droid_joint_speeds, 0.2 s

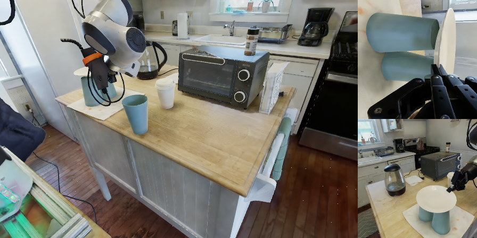R joints -29 9 23 -141 77 119 -53, 483 150 160, 18 87 -46, 9 45 89, 3. Camera 11 -564 405, 70 47 -53, 54 -84 -3

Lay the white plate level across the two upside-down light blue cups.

[0.00, 0.00, 0.00, 0.00, -0.01, 0.00, 0.00, 1.00]
